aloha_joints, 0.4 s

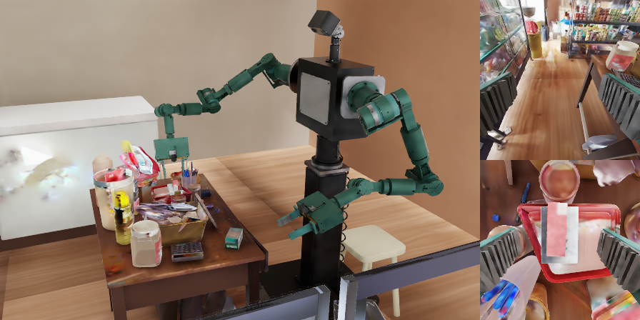R joints -40 64 67 -52 54 89 -71, 576 -265 186, 2 34 -94, 100 -5 1, 75. L joints 116 98 -91 -121 26 27 -23, 362 466 248, 94 -1 -35, -1 -100 2, 80. Camera 937 1617 948, -32 -88 -34, -94 34 0
[2.029, 1.705, -1.591, -2.117, 0.452, 0.465, -0.401, 1.00, -0.705, 1.112, 1.164, -0.907, 0.945, 1.554, -1.235, 0.93]

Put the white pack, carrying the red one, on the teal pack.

[2.029, 1.705, -1.591, -2.117, 0.452, 0.465, -0.401, 1.00, -0.715, 1.116, 1.168, -0.897, 0.945, 1.537, -1.249, 0.91]
